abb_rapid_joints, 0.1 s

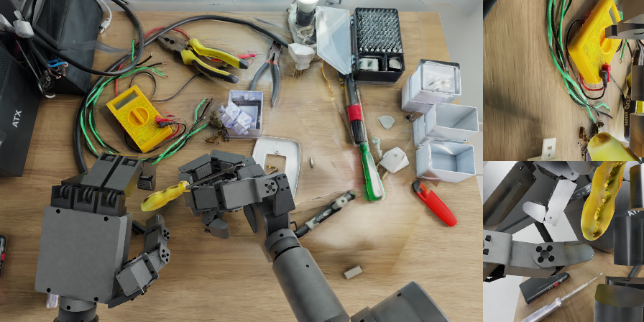R joints -100 107 -142 108 140 56 117, 406 21 159, -6 98 19, -45 -20 87, 13, tips -60 -78 127, -63 -102 127, -34 -103 110, -5 -90 64. L joints -78 -94 -37 89 133 -51 63, 402 81 129, 39 -34 -85, 90 31 29, 36, tips -58 86 125, -61 127 121, -39 153 127, -11 105 32. Camera 294 -68 619, 33 2 -94, 1 -100 -2
T_ROB_R: MoveAbsJ [-100.2,107.0,-141.9,108.2,140.2,56.3,117.1], vmax, fine, tool0;
T_ROB_R: g_MoveTo 13.0;
T_ROB_R: Set_thumb [-59.6,-77.5,126.7];
T_ROB_R: Set_index [-63.2,-102.5,126.5];
T_ROB_R: Set_middle [-33.5,-103.3,110.0];
T_ROB_R: Set_ring [-5.5,-89.9,64.3];
T_ROB_L: MoveAbsJ [-78.2,-93.8,-37.5,89.0,133.3,-50.8,63.0], vmax, fine, tool0;
T_ROB_L: g_MoveTo 36.2;
T_ROB_L: Set_thumb [-57.7,85.9,125.5];
T_ROB_L: Set_index [-61.2,127.2,120.9];
T_ROB_L: Set_middle [-38.6,152.8,127.0];
T_ROB_L: Set_ring [-11.3,104.9,31.9];

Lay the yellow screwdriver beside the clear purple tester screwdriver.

T_ROB_R: g_MoveTo 11.4;
T_ROB_R: Set_thumb [-59.5,-76.7,127.5];
T_ROB_R: Set_index [-62.8,-101.7,125.9];
T_ROB_R: Set_middle [-33.4,-103.0,109.5];
T_ROB_R: Set_ring [-5.5,-89.8,63.9];
T_ROB_L: g_MoveTo 36.5;
T_ROB_L: Set_thumb [-57.5,86.5,124.8];
T_ROB_L: Set_index [-60.9,126.4,120.5];
T_ROB_L: Set_ring [-11.1,104.9,32.3];
